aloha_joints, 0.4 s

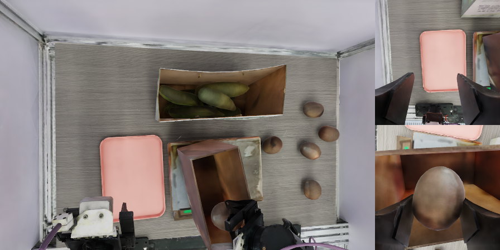R joints 50 112 144 -94 -20 -48, 223 10 319, 2 56 -83, 97 17 14, 60. L joints -6 86 128 -89 -3 -4, 285 289 380, 66 0 -75, 0 -100 0, 65. Camera 455 204 852, -1 -17 -99, 0 -99 17
[-0.097, 1.508, 2.226, -1.560, -0.057, -0.062, 0.74, 0.866, 1.954, 2.515, -1.647, -0.347, -0.831, 0.68]

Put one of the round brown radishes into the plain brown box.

[-0.097, 1.508, 2.226, -1.560, -0.057, -0.062, 0.74, 0.890, 1.982, 2.435, -1.661, -0.294, -0.844, 0.22]
